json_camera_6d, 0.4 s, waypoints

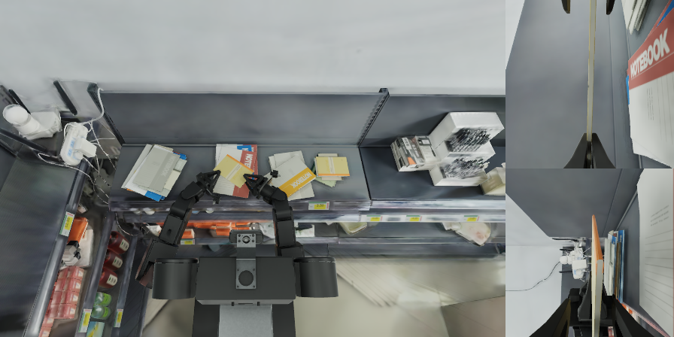R -28 41 1271, -82 -51 26, -3 50 87, 33. L -150 19 1283, 70 -61 38, -4 50 87, 3. Camera 1238, 3 -50 -87
{"right": {"position": [-0.028, 0.041, 1.271], "rotation": [0.577, -0.699, 0.422, -0.033, 0.496, 0.867], "gripper": 0.033}, "left": {"position": [-0.150, 0.019, 1.283], "rotation": [0.718, 0.616, -0.324, -0.035, 0.498, 0.866], "gripper": 0.003}}

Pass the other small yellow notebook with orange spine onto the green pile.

{"right": {"position": [-0.027, 0.043, 1.275], "rotation": [0.573, -0.702, 0.423, -0.025, 0.501, 0.865], "gripper": 0.034}, "left": {"position": [-0.150, 0.018, 1.281], "rotation": [0.719, 0.617, -0.318, -0.033, 0.488, 0.872], "gripper": 0.000}}
